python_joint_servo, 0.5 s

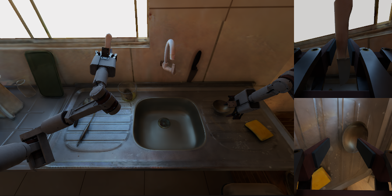R joints 144 -43 -121 -104 55 104 -57, 578 -415 72, 43 0 -90, 90 0 43, 55. L joints -128 -84 159 -114 43 96 -50, 714 186 338, 98 13 -12, 10 -97 -24, 24. Torso joints 626. Base. Head 0 46. Camera 113 0 648, 70 1 -72, 0 -100 -1
right.servo_j([2.519, -0.756, -2.112, -1.824, 0.956, 1.811, -1.002])
right.gripper.move(0.055)
left.servo_j([-2.230, -1.458, 2.771, -1.992, 0.752, 1.672, -0.868])
left.gripper.move(0.024)
torso.move(0.626)
base.move(0.000, 0.000, 0.000)
head.move(0.000, 0.799)

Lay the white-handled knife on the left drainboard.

right.gripper.move(0.056)
left.servo_j([-2.242, -1.419, 2.792, -2.061, 0.730, 1.734, -0.838])
left.gripper.move(0.000)
head.move(0.000, 0.798)
